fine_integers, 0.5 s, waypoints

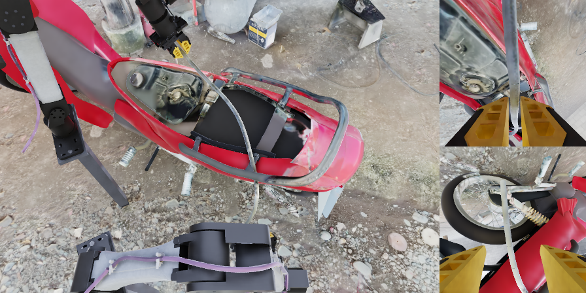R 380 -257 476, 30 79 -53, -83 50 27, 64. L 404 242 744, 36 -9 -93, 93 13 35, 11. Camera 202 -413 1292, 24 48 -85, 90 -45 0
37995,-25738,47649,-9719,20476,8656,6440,40406,24179,74393,18584,20818,2538,1051

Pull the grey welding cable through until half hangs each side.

41030,-21248,43665,-9829,20436,8476,6486,40406,24179,74393,18579,20807,2538,0
